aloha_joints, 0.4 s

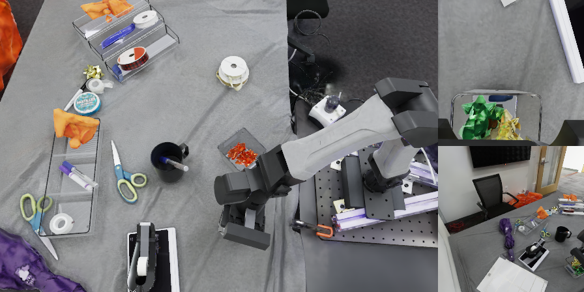R joints 17 105 63 -30 -11 -64, 357 102 66, 24 27 -93, 97 -16 21, 46. Camera 393 339 886, 3 -45 -89, -100 -7 1
[0.297, 1.832, 1.104, -0.523, -0.189, -1.112, 0.62]

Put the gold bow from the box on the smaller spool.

[0.286, 1.867, 1.122, -0.524, -0.192, -1.112, 0.50]
